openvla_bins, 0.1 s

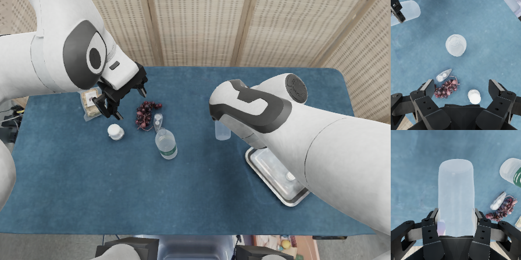R 94 -49 796, -38 12 92, -89 22 -40, 49. L -175 -68 631, 13 46 88, -63 72 -28, 81. Camera 873, 0 -37 -93

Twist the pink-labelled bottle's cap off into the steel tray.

123 132 126 135 125 119 28 138 125 127 125 132 126 153
